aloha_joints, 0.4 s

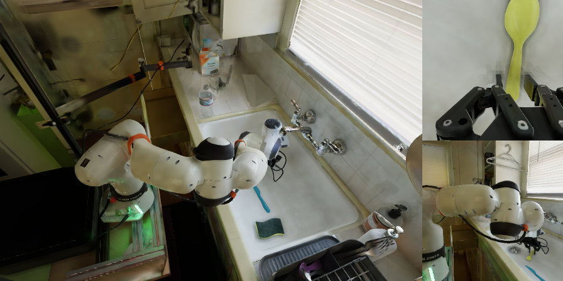R joints -41 84 60 -89 -89 133 15, 694 121 16, 19 11 -98, -53 85 -1, 34. Camera 179 -520 1008, 18 65 -74, 96 -27 0
[-0.712, 1.469, 1.047, -1.546, -1.547, 2.320, 0.266, 0.41]

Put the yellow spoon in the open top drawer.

[-0.701, 1.469, 1.040, -1.533, -1.504, 2.313, 0.223, 0.41]
